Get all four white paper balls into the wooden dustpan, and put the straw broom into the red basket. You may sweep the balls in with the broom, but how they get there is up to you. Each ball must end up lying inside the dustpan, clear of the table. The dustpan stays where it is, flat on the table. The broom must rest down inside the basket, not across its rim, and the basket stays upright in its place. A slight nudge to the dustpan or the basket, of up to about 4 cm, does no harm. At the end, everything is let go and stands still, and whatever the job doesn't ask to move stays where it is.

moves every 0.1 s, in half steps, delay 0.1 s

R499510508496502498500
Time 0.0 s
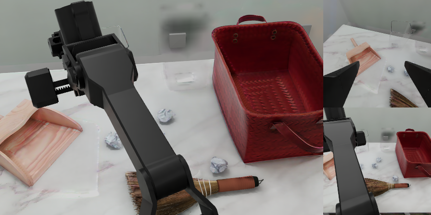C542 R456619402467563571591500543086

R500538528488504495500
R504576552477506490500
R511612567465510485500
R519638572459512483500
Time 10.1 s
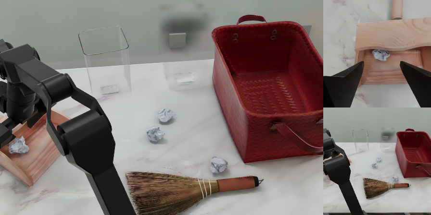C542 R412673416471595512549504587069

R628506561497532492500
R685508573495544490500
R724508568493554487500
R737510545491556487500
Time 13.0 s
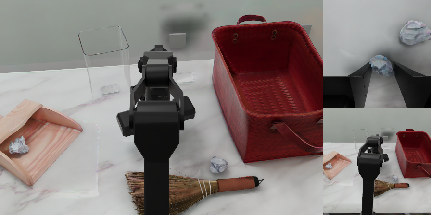C542 R493687430495599513593500537036

R500500500500500500489
R500500500500500500494
R500500500500500500489
R500500500500500500494
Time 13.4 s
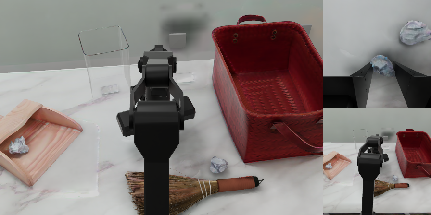C542 R493687430495599513593500537033

R500500500500500500494
R500490500500500500494
R500480498500500500505
R500474498
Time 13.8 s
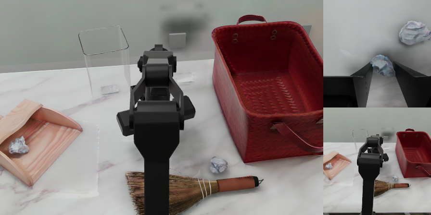C542 R493686430495599513593500537033

R502476498
R502476498
R500476498
R500476498
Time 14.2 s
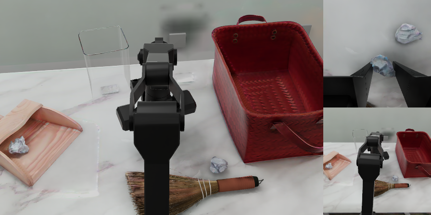C542 R493681430495599513593500537033

R502476498
R502474498
R500476498
R500486500
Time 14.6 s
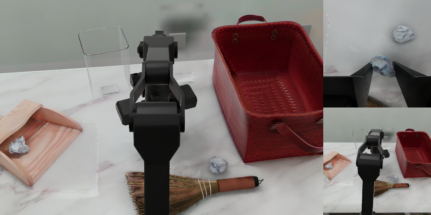C542 R493677430495599513593500537033

R500494500
hold
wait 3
R483498507500494500500
R434496519502480502500
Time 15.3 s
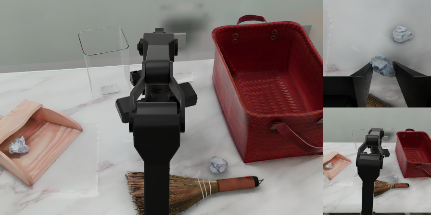C542 R493675430495599513593500538033

R367492533506460504500
R309490529509446509500
R276490514509438511500
R266492489509436511500
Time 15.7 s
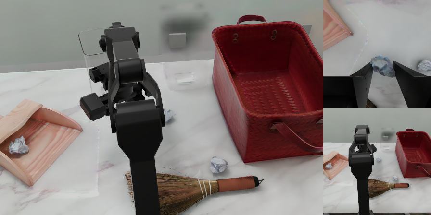C542 R464674435487598515578501562033

R282494466507440509500
R323496457506452506500
R390496466504470506500
R457500487502490502500
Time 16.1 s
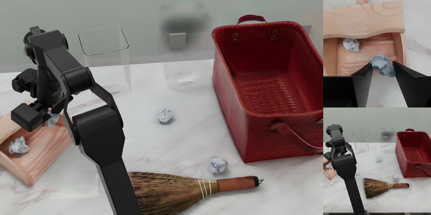C542 R424673428476596512549502587033

R494502500
hold
hold
hold
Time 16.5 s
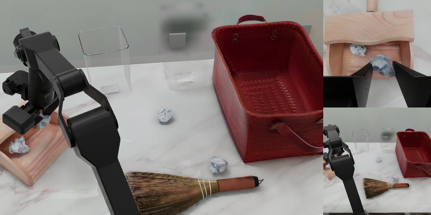C542 R422673427475596512547502588033

hold
R498512500
R496522500
R496528500
R496528502
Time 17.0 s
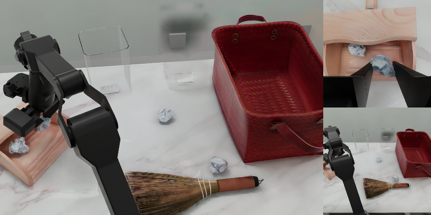C542 R421676427475596512547502588033

R494526502
R494526504
R490522505
R487522507
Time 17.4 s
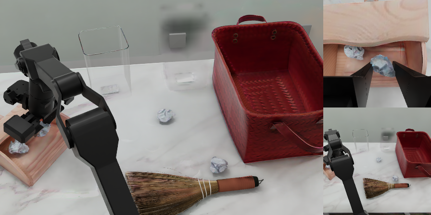C542 R420681428475596512547502588033

R483516509
R483514509
R481510509
R481508511
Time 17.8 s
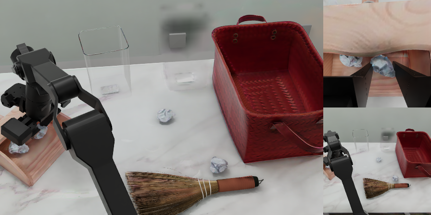C542 R417685429475596512547502588033

R488504505500500500514
R498502502500500500514
R500500500500500500509
hold
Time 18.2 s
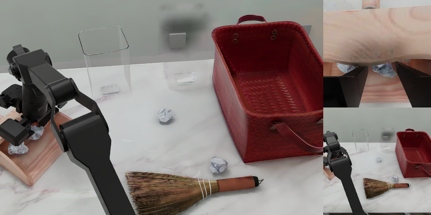C542 R415686430475596512547502588048

hold
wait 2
R504490500
R506482498
R508478497
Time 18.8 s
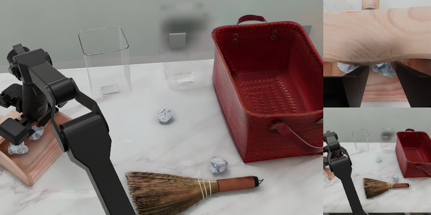C542 R415685430475596512547502588046

R508478497
R508476497
R506476496
R506476496500500500507
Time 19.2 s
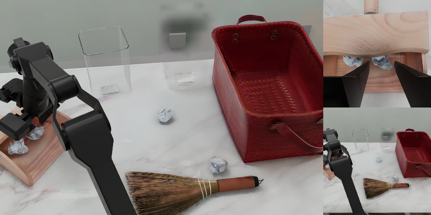C542 R417680429475596512548502588046

R506476496500500500507
R506478496500498500519
R506476496500498500515
R502486498500500500508
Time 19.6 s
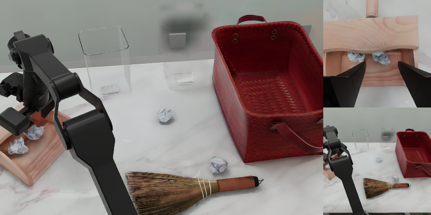C542 R418676429475596512547502588065

R502494500
hold
hold
hold
